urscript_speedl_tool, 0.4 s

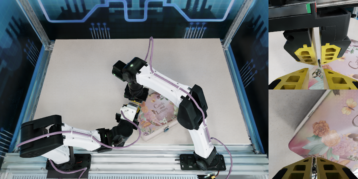R 7 815 412, 6 100 -2, 94 -6 -34, 4. L -11 811 380, 34 20 92, 93 2 -36, 18. Camera 967, -1 86 50, 100 1 0

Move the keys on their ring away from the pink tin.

speedl(in_tool([0.000, 0.000, -0.001, 0.01, 0.00, 0.00]), a=5) # right
rq_move(255) # right
speedl(in_tool([0.001, 0.000, 0.001, 0.00, 0.00, 0.00]), a=5) # left
rq_move(206) # left
